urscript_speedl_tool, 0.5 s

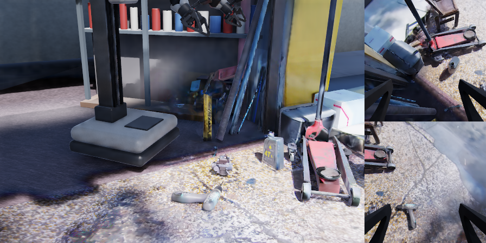R 86 136 1421, 61 65 -45, -39 -25 -89, 89. L 324 136 1941, 75 64 -18, -41 22 -89, 89. Base. Camera 901, 0 34 94, 100 0 0

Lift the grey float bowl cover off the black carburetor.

speedl(in_tool([0.000, 0.000, 0.000, 0.00, 0.00, 0.00]), a=5) # right
rq_move(3) # right
speedl(in_tool([0.000, 0.000, 0.000, 0.00, 0.00, 0.00]), a=5) # left
rq_move(2) # left
set_base([0.052, 0.003, -0.010])
